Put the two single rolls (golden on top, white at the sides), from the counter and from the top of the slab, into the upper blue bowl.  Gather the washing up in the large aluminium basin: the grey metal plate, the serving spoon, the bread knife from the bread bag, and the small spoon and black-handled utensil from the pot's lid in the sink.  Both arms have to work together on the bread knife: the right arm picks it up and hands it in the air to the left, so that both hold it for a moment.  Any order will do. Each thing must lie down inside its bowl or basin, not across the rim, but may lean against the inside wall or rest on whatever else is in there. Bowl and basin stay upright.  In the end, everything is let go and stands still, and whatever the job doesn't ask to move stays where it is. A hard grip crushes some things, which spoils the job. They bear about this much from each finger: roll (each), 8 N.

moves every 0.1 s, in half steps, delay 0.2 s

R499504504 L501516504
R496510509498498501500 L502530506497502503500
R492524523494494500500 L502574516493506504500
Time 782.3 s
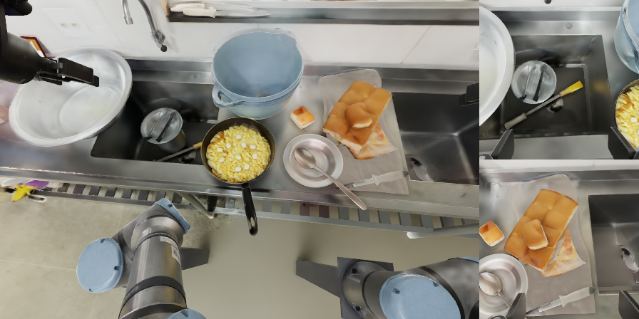C566 R613591319508589544599498488088 L407589339506588547599499489088

R488538537489492499500 L505614524490508507500
R480558555483486499500 L505660534484512511460
R475574572479484500500 L507692540482514511460
R469588588475480499500 L510716543479514514460
R466598599471478500500 L511728545479516514490
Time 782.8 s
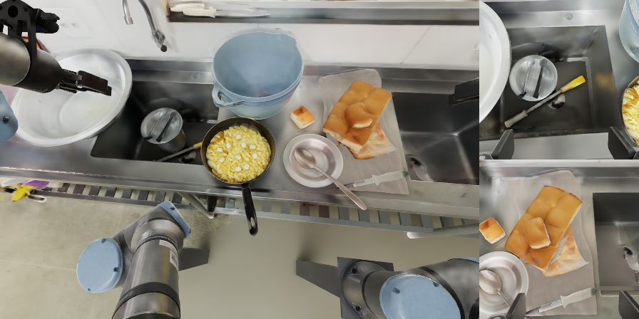C566 R612595323506591541600497491088 L407601342505590543599501486088

R464604606469476501500 L511734547477516515460
R463608610469474501500 L510736549477516515473
R463610610469474501500 L506736557479514514488
R463612612468474499500 L502734564481514514491
R463612612468474499500 L495730576484512511494
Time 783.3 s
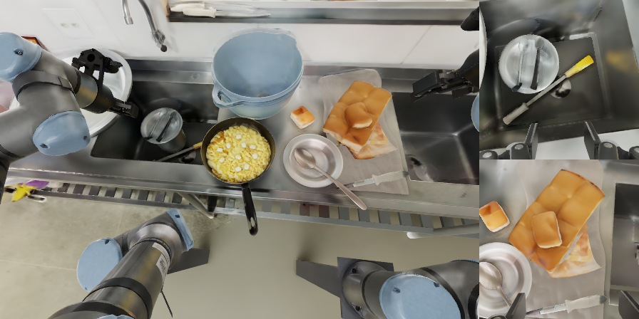C566 R606610338503596527600496503088 L408635350501595532597507477046

R463614612466474499500 L490724588488510508500
R464618606466474499500 L480720599491508507500
R466624601465472500500 L474716607491506505500
R472630583473478499500 L461710613495504504500
R476632569479484500500 L451704620
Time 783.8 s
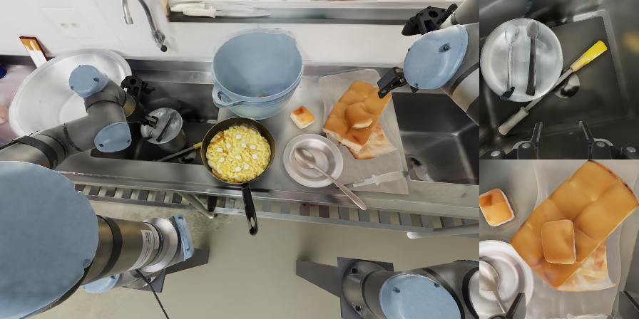C566 R601627355501599510598498517088 L407669362498597525595510471038

R485624548488490501500 L444690618
R488612532494494502500 L441678613
R493588519 L449642591
R496568507 L458612572
R499544502 L472572547
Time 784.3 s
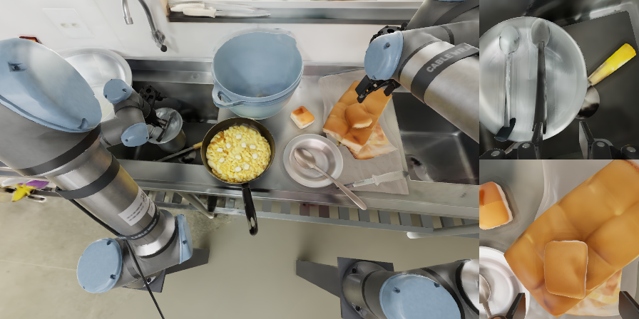C566 R597647365500600500597500526088 L399701381497597523595510470038

R501526502 L483544528
R500516500 L490524515
R500508500 L494512508
R500506500 L497506505
hold
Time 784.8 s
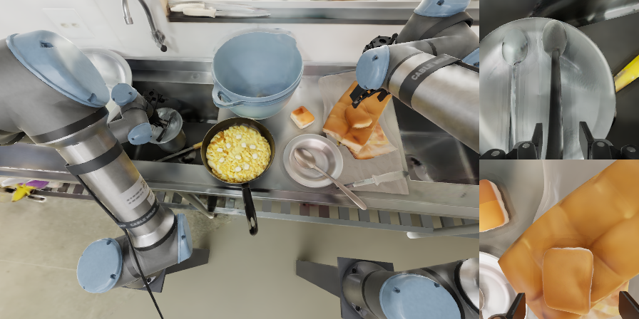C566 R597651365500600500597500526088 L396709386497597523595510470038

hold
hold
hold
hold
hold
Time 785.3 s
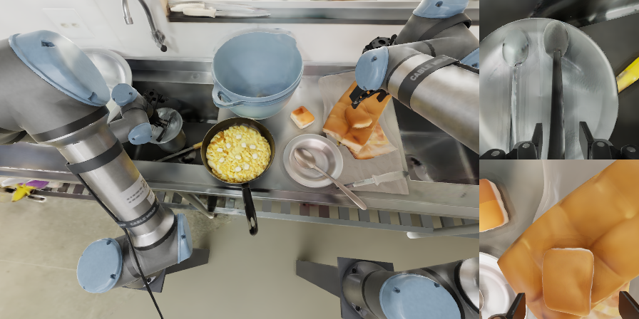C566 R597652365500600500597500526088 L396710387497597523595510470038

R501508496500506500500 L498510501
R500520492500510500500 L497520503
R499536488500512500500 L493542506
R498548486500514500500 L493560510
R499560490500510500500 L493568512
R498566492500508500500 L494570514
R499564496 L496562514
R499560498 L497556511
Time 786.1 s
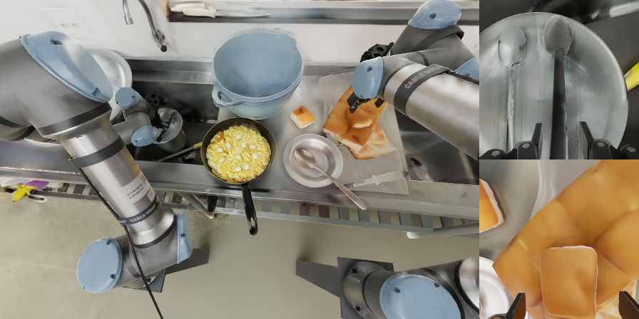C566 R597658364500600500598500521088 L395716388497597523595510470038

R498544499 L498540509
R498530501 L499526504
R498516501 L501514502
R498508501 L501506502
hold
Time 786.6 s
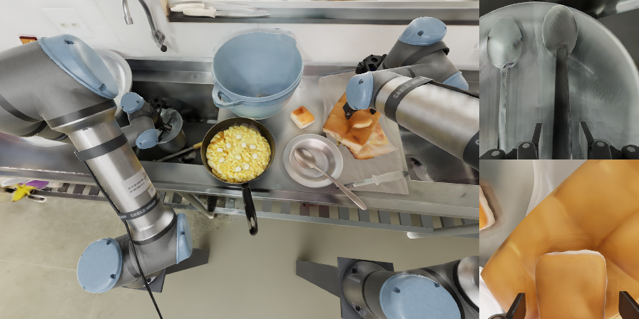C566 R597666363500600500598500519088 L394724390497597523595510470038

hold
hold
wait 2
R500500500500500500472 L500502500500500500462
R500500500500500500472 L500502500500500500462
R502500499500500500472 L500502500500500500462
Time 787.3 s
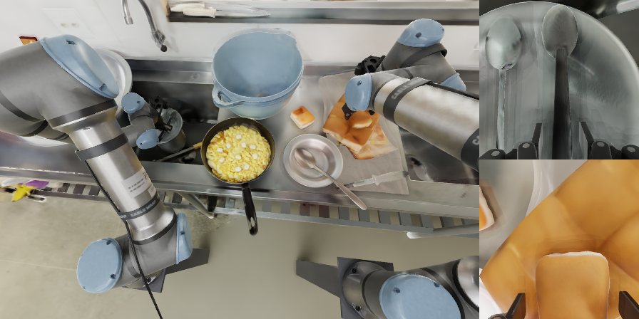C566 R597666363500600500598500519088 L394724390497597523595510470038

hold
R500500500500500500481 L500500500500500500470
L500500500500500500480
R500490500 L499488498500500500481
R500480500 L501476496500500500481
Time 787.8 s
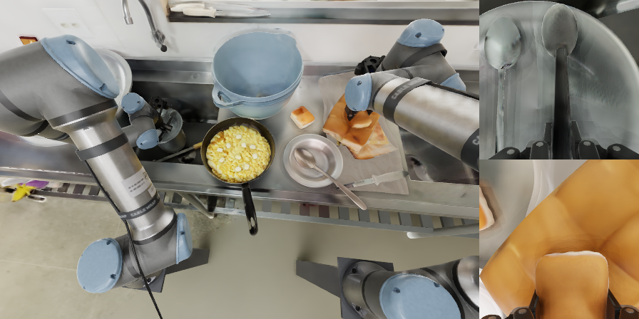C566 R597666363500600500598500519060 L394724390497597523595510470020

R500456500 L501450489
R501432502 L501426483
R501428502 L503422480
R501432502 L501424481
R501450502 L502446485
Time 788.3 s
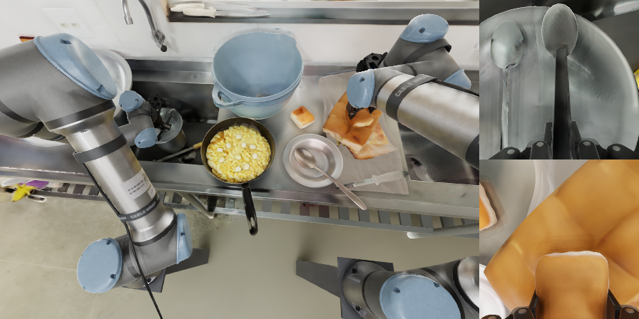C566 R597663363500600500598500519060 L394720389497597523595510470020

R501466502 L501464489
R501480502 L500480494
R501488502 L499490496
R501494502 L499494498
R500498500 L499496498
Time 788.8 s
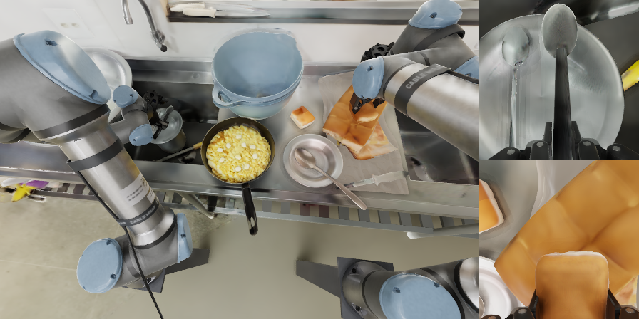C566 R597656363500600500598500519060 L395712387497597523595510470020

hold
hold
hold
hold
hold
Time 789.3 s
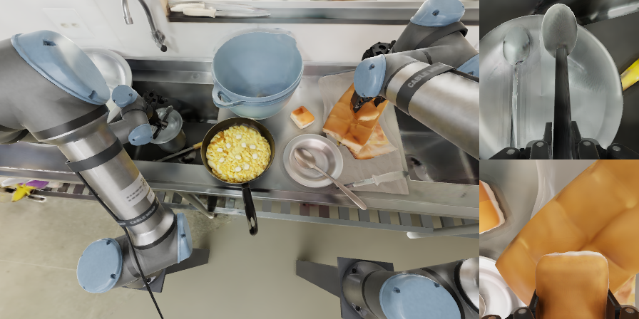C566 R597655364500600500598500519060 L395712387497597523595510470020

R500488500 L500490494
R500472500 L502480485
R498428501 L504448462
R497386503 L504420443
R473348514 L507382421
R448322523 L509352408
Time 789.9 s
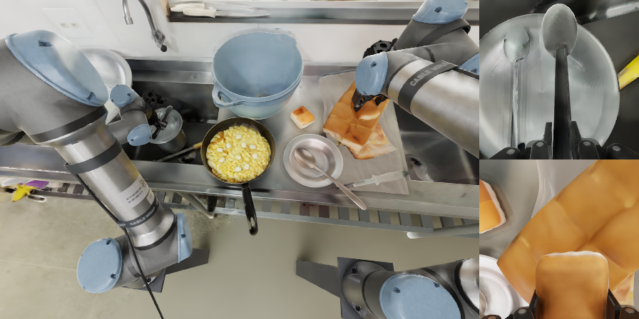C566 R597651363500600500598500519060 L395708384497597523595510470020

R401344545 L511324420500494500490
R360372563 L512306434500488500490
R326416576 L513294465499482498490
R304452587 L514288492499476498490
R291476593 L497286520501472498490
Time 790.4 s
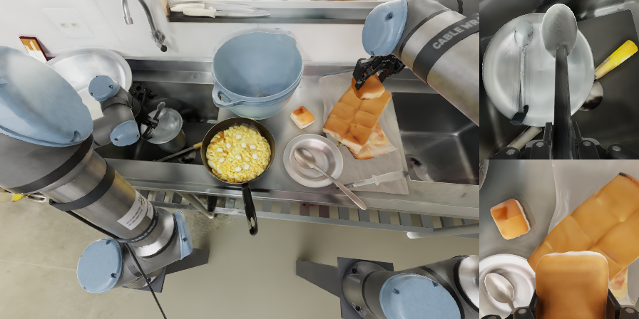C566 R584628370500600500598500519060 L396683373496597523596510472020

R286488594 L482288538501468496490
R282494595 L432324555501454496490
R280498596 L390360567502440493490
R280500596 L347408575502430491490
R280500596 L319446579502426491490
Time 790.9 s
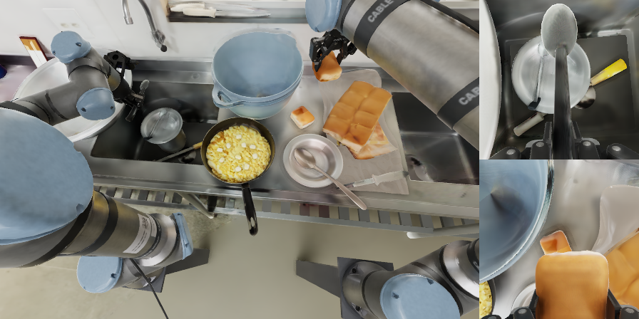C566 R556625382500600500598500519060 L394656377495597522599508487020

R280506596 L302472579502426491490
R282510595 L293488578500426492490
R294548588 L291504578500424492490
R308582579 L291516578502420491490
R349634560 L319562574502432491490
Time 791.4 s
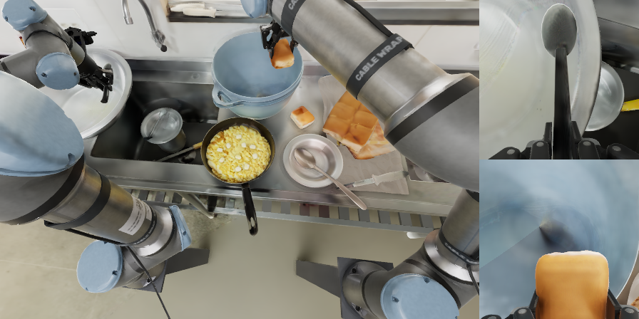C566 R523626397499600500598500519060 L368647388491597520597504524020

R383674544 L346604571500442494490
R418702527 L402648557501462496490
R442720516 L446678544499476498490
R461712509 L482678532500488500490
R472696504 L502668520500494500490
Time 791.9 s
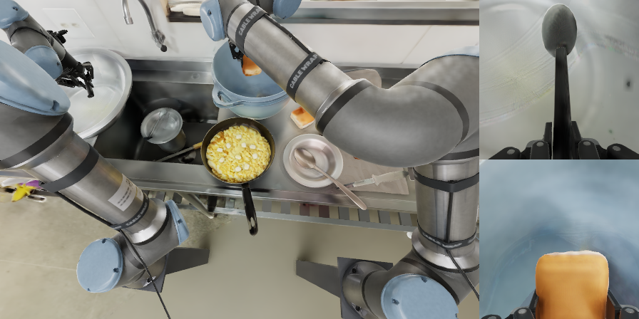C566 R501646406499600500598501519060 L343657399489598517584500554020

R482662501 L510642514
R487632499 L510618507
R494604500 L507594504
R496584499 L505576503
R498558499 L502552501
